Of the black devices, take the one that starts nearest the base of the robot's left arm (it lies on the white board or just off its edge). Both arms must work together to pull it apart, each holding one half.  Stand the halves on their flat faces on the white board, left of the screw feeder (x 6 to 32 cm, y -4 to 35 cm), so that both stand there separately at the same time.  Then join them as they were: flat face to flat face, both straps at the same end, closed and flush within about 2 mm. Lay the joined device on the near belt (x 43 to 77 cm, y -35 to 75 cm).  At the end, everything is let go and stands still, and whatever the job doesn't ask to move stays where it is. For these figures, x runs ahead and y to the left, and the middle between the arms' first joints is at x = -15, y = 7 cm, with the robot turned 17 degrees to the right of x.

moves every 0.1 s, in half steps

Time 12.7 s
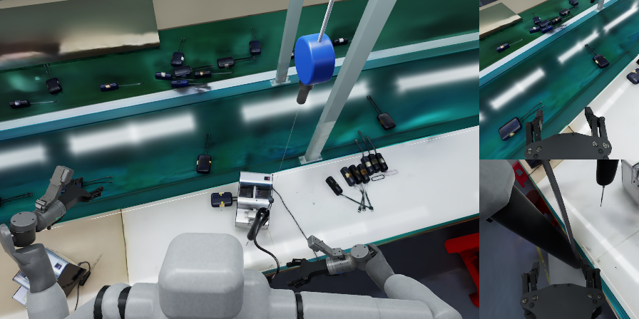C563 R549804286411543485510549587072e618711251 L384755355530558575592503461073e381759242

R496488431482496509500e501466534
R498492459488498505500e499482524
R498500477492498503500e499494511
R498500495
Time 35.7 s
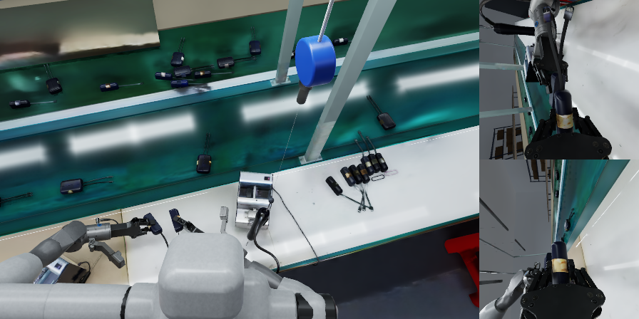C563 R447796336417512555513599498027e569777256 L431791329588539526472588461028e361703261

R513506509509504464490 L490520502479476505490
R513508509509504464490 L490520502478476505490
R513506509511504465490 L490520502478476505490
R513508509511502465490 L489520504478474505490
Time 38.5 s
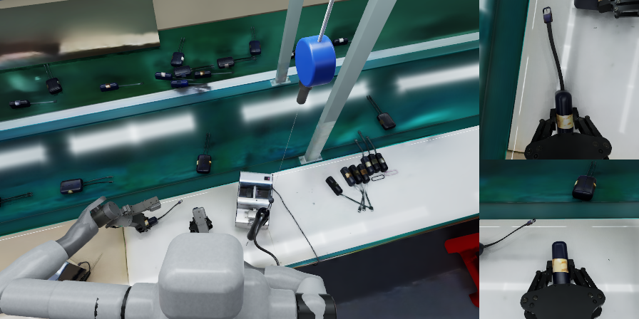C563 R465819345473557578595501532027e561777273 L418820339531594517547500412028e362721267

R504518504 L495516502
R504516502 L495516502499498502490
R502516501e496506485 L495516502
R502512501e495506484 L496510500
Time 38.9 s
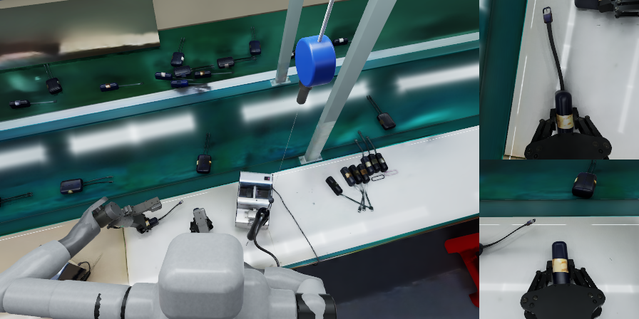C563 R466821346474557578595500532027e561777272 L418823339531594516548500412028e362723268

R504508502 L493504501
R503502504 L496502500
R501502503501500498533 L496502500500500500533
R501502503501500498533 L496502500500500500533
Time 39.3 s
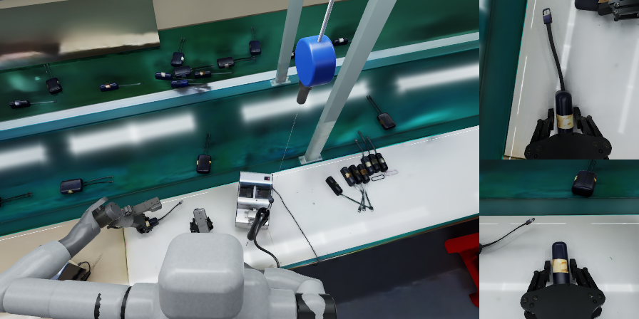C563 R466822346474557578595500532043e560777271 L418823339531594517548500412044e362723268

R502500501500500500525 L494502499499500502525
R502500501500500500507 L496502500499500502507
hold
hold
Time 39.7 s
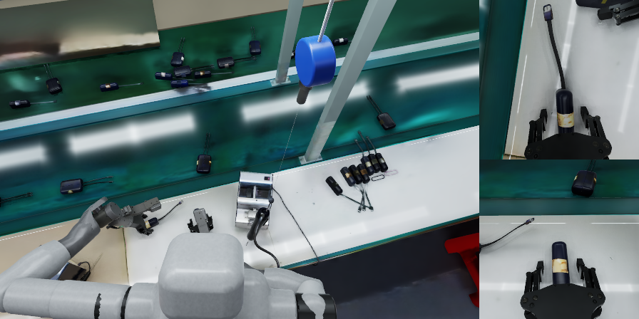C563 R466822346474557578595500532059e560777271 L417823339530594516548500412059e362723268

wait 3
R500486500 L500488500
R500474500 L500474500
R499466502 L501466503
R501466503 L501466503
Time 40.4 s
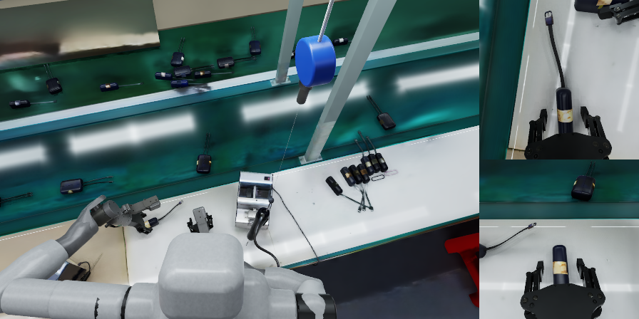C563 R466817346474557578595500532059e561777271 L417819339530594516548500412059e362721267

R502480501e495504488 L502478501
R500494500e495504487 L500492500
R498502495 L500498500
hold
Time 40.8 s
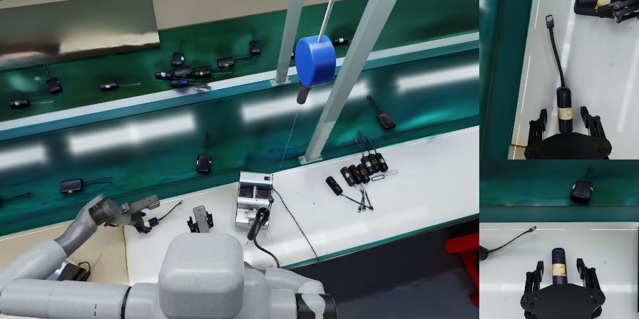C563 R466815346474557578595500532059e560778270 L417817339530594516548500412059e362719267

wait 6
R500510500500500500495 L503508499500500500495
R500520500500500500495 L503518499500500500495
R500526500500500500491 L500526500500500500491
R501526498500500500493 L496528498500500500493
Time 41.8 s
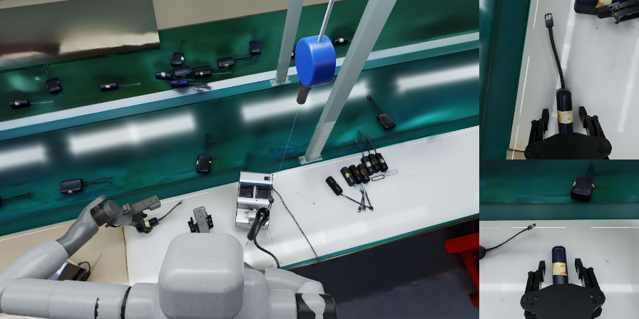C563 R466819346474557578595500532051e560778270 L418820340530594516547500412052e362721268

R501526498498500499491 L498526499500500500491
R499524497498500499494e493504488 L498524499499500502494
R498514499500500500465e495504488 L498514499500500500465
R501508498500500500467 L498506499500498500467
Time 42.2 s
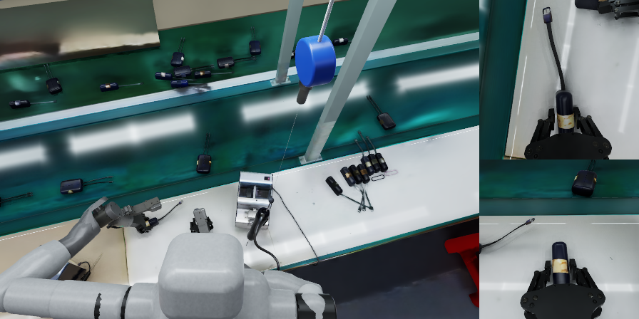C563 R466822346474557578595500532030e559778268 L418823340531594516547500412031e362723268

R502502501500500500479 L496504498499498502479
R502502501500500500485 L496502498499500502486
R502502501500500500485 L498502499499500502486
R502502501500500500485 L498504499500500500486
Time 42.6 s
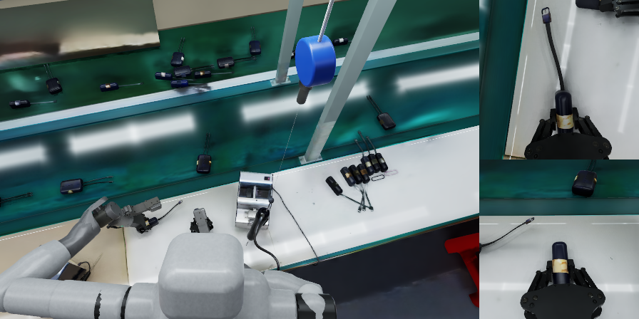C563 R466822346474557578595500532027e560778268 L418823340531594516548500412028e362723268

L498504499
L496502498
R502492501 L496492498
R500482500 L498482499
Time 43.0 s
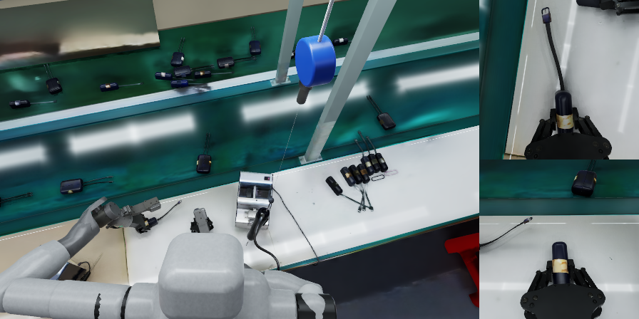C563 R466821346474558578595500532027e560778268 L417822339530594516548500412028e362721267

R495464497497504505490 L505464498510506498490
R488452496494506513490 L510452498518514495490
R481456493490506520490 L509458491522520495490
R481464493488506523490 L512466490528522494490
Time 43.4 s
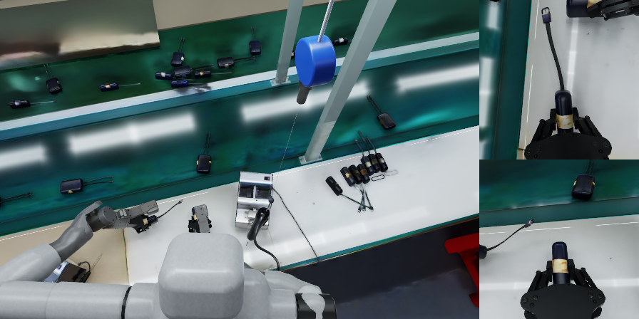C563 R464814345471559575595511528027e559779266 L419814339536590526538512408028e361711264

R481470493488506525490e489506472 L511474483528524494490
R481472493489506526490e490506471 L509478482525524495490
R483478489488506528490 L511480483525524495490
R482478491488506530490 L512480486526526493490
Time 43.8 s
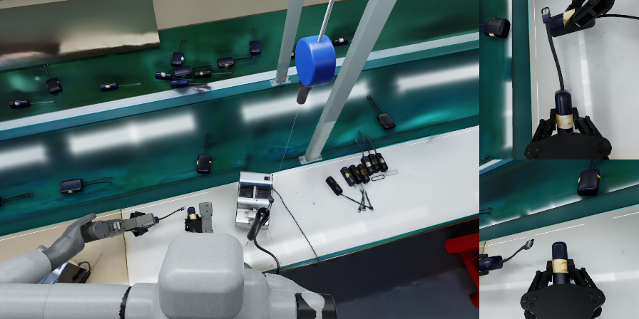C563 R460809343463559571592532522027e558780262 L422809337546581537522530407028e362700261

R486478493488504530490 L511482483524526492490
R486478493489502530490 L507482486525524495490
R487480494489502530490 L506482487525524495490
R487482494489502530490 L509482487523526494490
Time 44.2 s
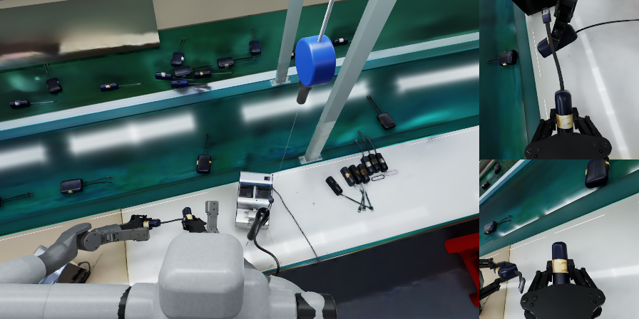C563 R457805341451555567583553517027e559780258 L424804334557571541506547412028e363695260

R487482494489502532490 L506484487525526495490
R488482492489502532490 L507482490526524493490
R489482495489502532490 L507482490523524494490
R487482494489500535490 L507482490523526494490
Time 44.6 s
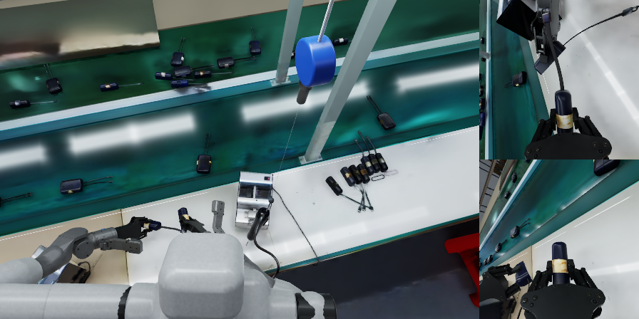C563 R453802340438547563567573511027e561779253 L426800332569560541492563423028e363695260

R489484495489500535490 L508480493525526495490
R490488493489500535490 L507480495525526495490
R490488493489500535490 L510480494523526494490
R492490494489498535490 L509480495523526494490
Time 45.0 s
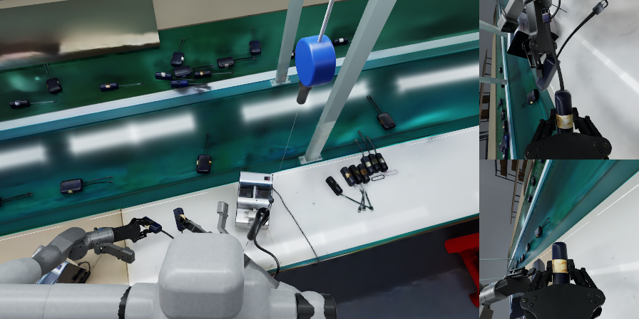C563 R450798338426533559544589506027e563779249 L428796330579550536480576438028e362698260

R491490496491498536490 L509480495523526494490
R491492496492498534490 L508480497522524495490
R490492493490498533490 L508480497521524495490
R488492492489498535490 L508480497521524495490
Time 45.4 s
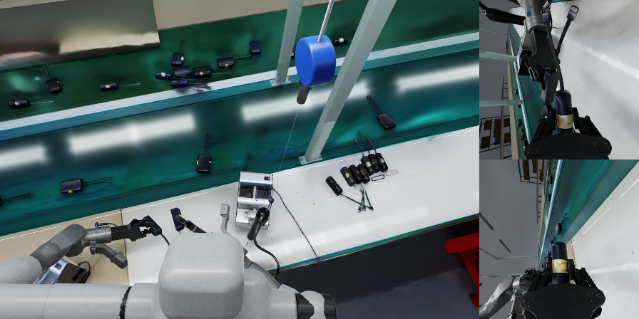C563 R448795337419516556519598500027e563779247 L430793328587542527473585456028e362702261

R486490493491496536490 L509480500522524495490
R487492494493496537490 L512480499520524496490
R487490496493496537490 L511480501520522496490
R486492493491496536490 L511478501520522496490
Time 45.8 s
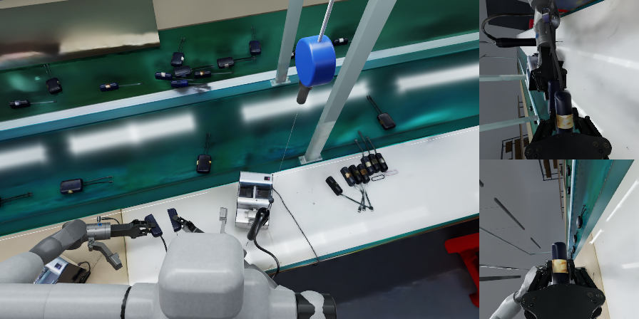C563 R446792336415495553491599495027e560779246 L432789326592537517468591474028e361706262

R485490495494496535490 L511480501517522497490
R485488495496496536490 L513480502517522497490
R487492496496496522490 L511486505513514497490
R487498496497498510490 L508492506505504498490
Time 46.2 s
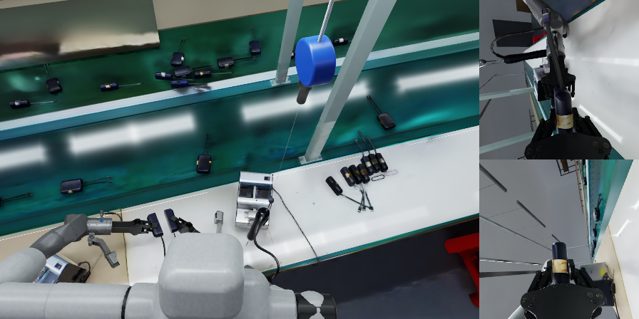C563 R443791335417480552472596491027e555780248 L434787326594534508467594487028e361709263

R488492496499498506490e499502515 L507496504503502499490
R487492494499498506490e503500517 L507498504503504499490
R489492495502498505490 L507498504
R491496496500498504490 L506496505504502500490
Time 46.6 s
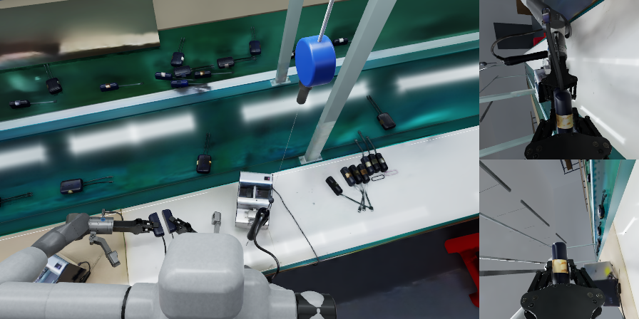C563 R442790334417477552468594491027e555780250 L435787326594534507467594489028e361710263

R494496499 L504496504
R495496497 L504496502
R496494498
R496494498
R496496498
R496496498
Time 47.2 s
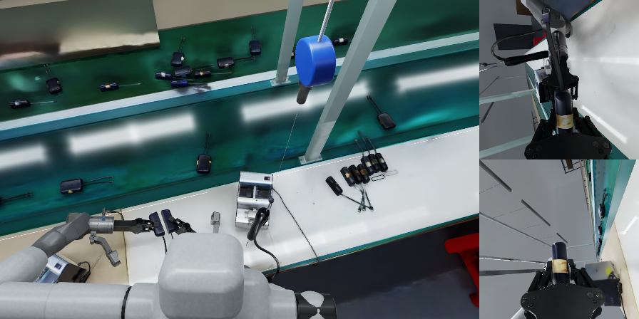C563 R441789334417477551467594490027e555781250 L436786326594534507467594490028e361710263

hold
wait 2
R496498498
R495496497 L501500498
R493496496
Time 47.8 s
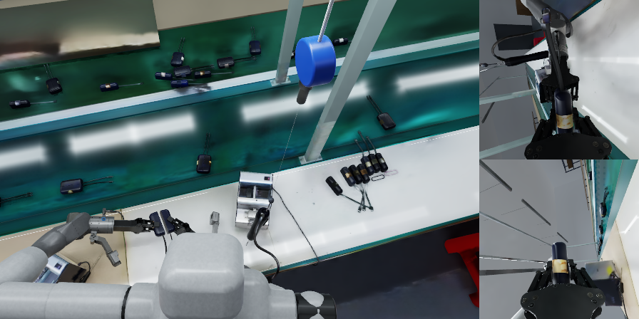C563 R440789333417476551467594490027e554781250 L436786326594534507467594491028e361710263

R495498497
R495500497 L503502499
R495500497 L506504501
R493500496e505500509 L508502502
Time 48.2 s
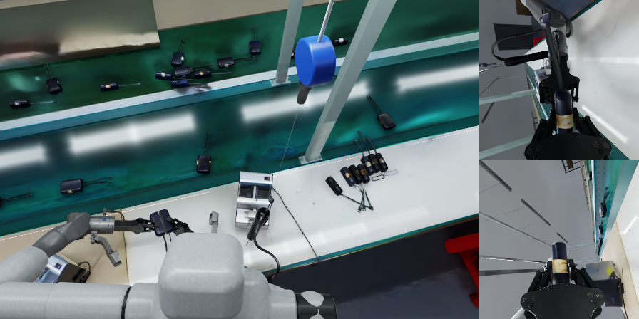C563 R440789333418477552467594490027e554781250 L436787327594534507467594490028e361711263

R490498493e505500512 L508504502
R490494493 L510504503
R492494494 L510504503
R492494494 L508502502
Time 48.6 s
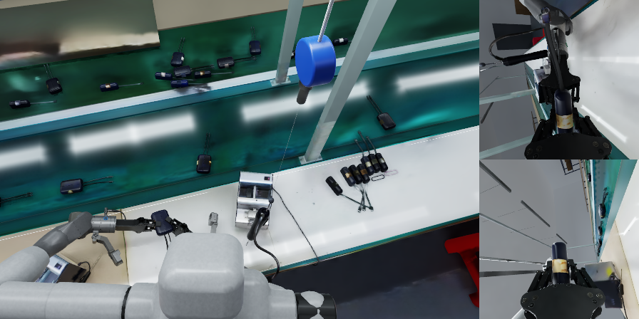C563 R439789333418477552468594490028e554781251 L437787327594534508466594491028e361711264

R490492493 L507500499
R491492491 L507500499
R491492491 L507500499
R491492491 L507500499
R491492491 L507500499
R489492490 L507500499
R489492490 L507500499
R489492490 L507500499
R492494494 L504500500
R495498497500500500490 L502500501
R496496496 L503500499500500500519
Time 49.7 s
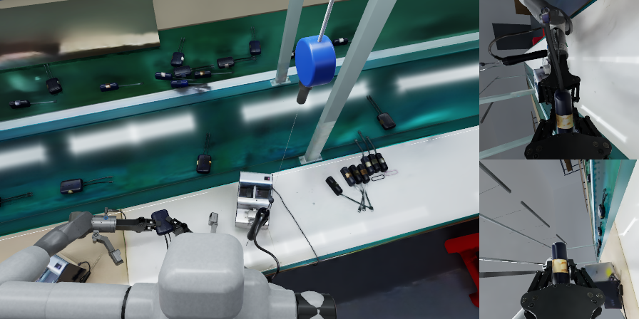C563 R439789334418477553468594490028e554781251 L437788328594535508466594490029e361712264

R496496496 L503500499500500500519
R496496496 L503498499500500500515
hold
hold
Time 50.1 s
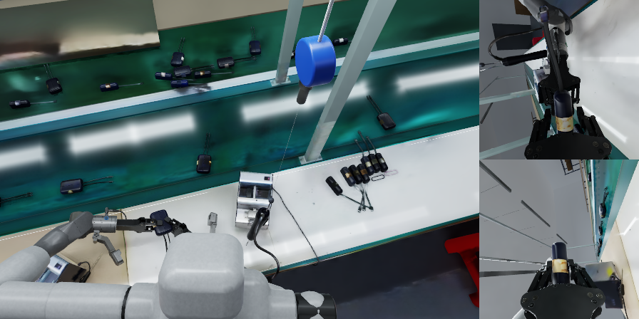C563 R438788333418477552468594490028e554781251 L437787327594535507466594490046e361712264

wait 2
R500502500506500496490 L489502499506500496508
R500504500512500490490 L480502499512500490508
R502508501515500487490 L473510500512500490515
R502508501518502487490 L476512504513500491511
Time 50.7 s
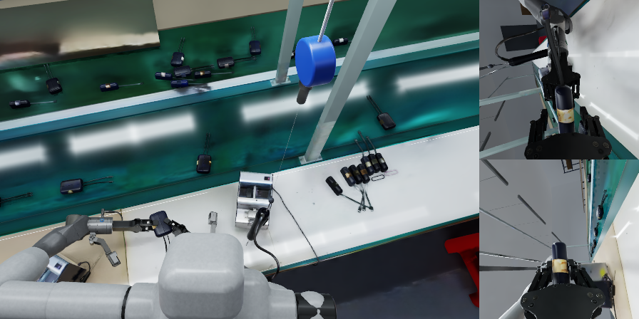C563 R438789332416478550474597499028e555781252 L434787328596528510472596499059e361713264

R499508502519502485490 L478514509512500493515
R500510500519500485490e517498524 L479516510511500496511
R500510500522500482490e518496527 L486516515510498503506
R498510499526500479490 L488516519507498508500
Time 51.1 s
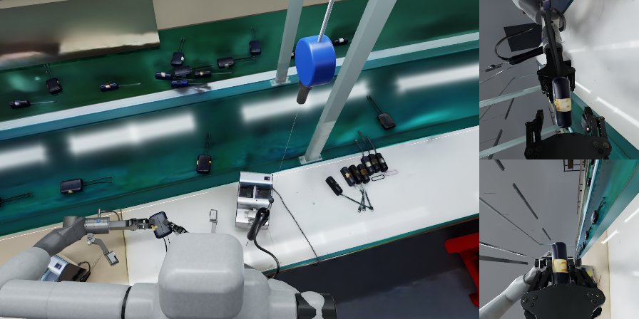C563 R437791332414481548486598514028e558780256 L430790330596526512473596507072e361716265

R498510499526502479490 L492514521503496517500
R500510500527502478490 L495510524499494524500
R498508499527500478490 L498502517495492529500
R498506499527500478490 L503500513492490534500
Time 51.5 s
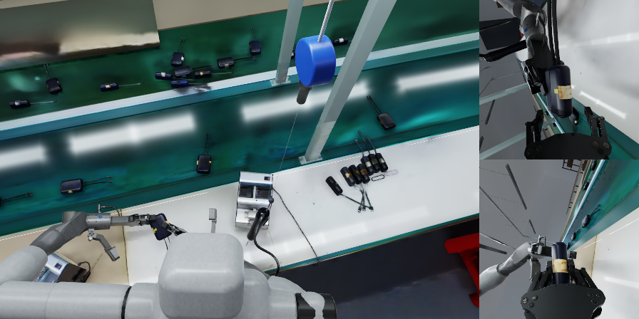C563 R437793331412487545503594533028e560780259 L429793335588545517454589502072e361711264

R498506499526502479490 L503498504490488533500
R499506497525502481490 L504494500489488530500
R499508497526502479490 L503498495489488530500
R498508499527502478490 L504496491489488530500
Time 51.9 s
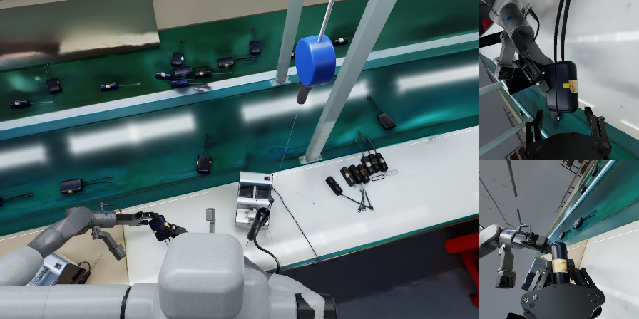C563 R436795330411492544518585550028e562779261 L429794335572566521435575489072e362702260

R496508498527502478490 L504500484492488525500
R497508496528502476490 L505502480497488519500
R499506497524502478490 L503510479499490511500
R498504499520500483490 L503514479501494503500
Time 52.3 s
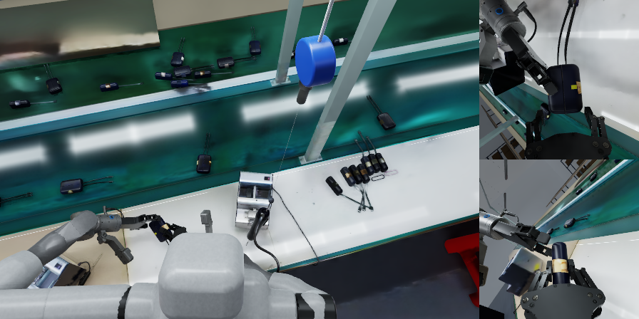C563 R435797329410499544531570564028e564778263 L429794333562574526428567482072e363695257

R498504499515500487490 L502514483502496501500
R500502500513502491490 L504512487505498498500
R500502500512502490490 L505512489506498496500
R500504500510500489490 L504514488504498496500
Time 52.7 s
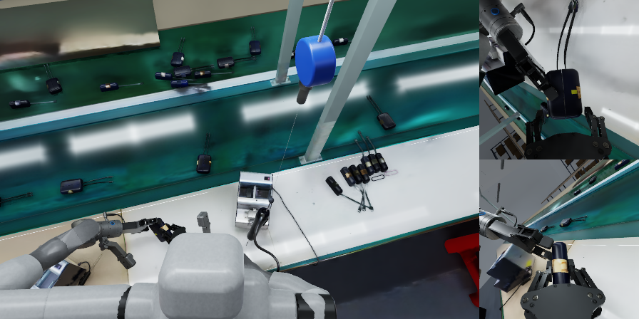C563 R435798329411502545537561570028e564778265 L430797331563572530429569483072e363694257

R500502500509500491490 L503512490
R500502500508500493490 L504510493502500496500
R500502500507500495490 L504510496505500494500
R501502503507500495490 L502512496505500494500
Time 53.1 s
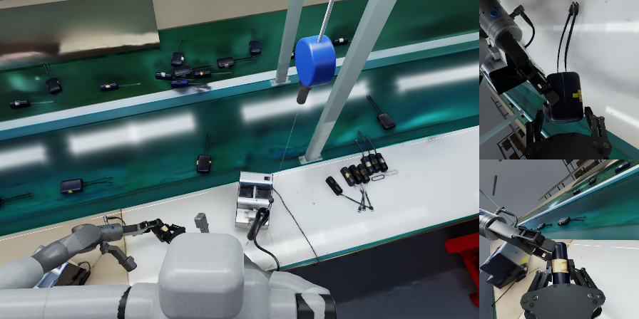C563 R434799328411504545540555573028e565778265 L431798330565569533432572486072e363695257

R501502503507502495490 L503512495504500496500
R502502501507502495490 L502510496
R500502500504500496490 L502508496502500496500
R500502500504500496490 L503508499504500496500
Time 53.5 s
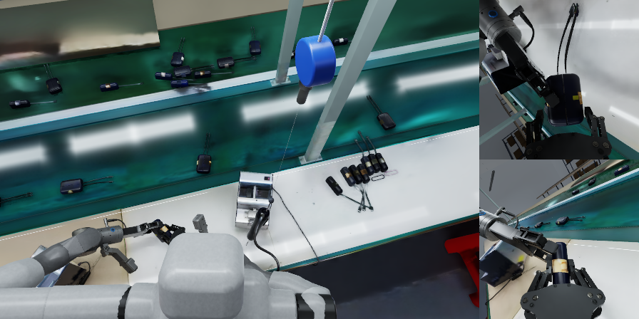C563 R434799328411506546542551575028e565778266 L431800330567566535434574488072e363696258

R501502503506500496490 L503510499504500496500
R502502501506500496490 L504510497504500496500
R501502503504502496490 L503510499504500496500
R501504503505502494490 L505512498504500496500
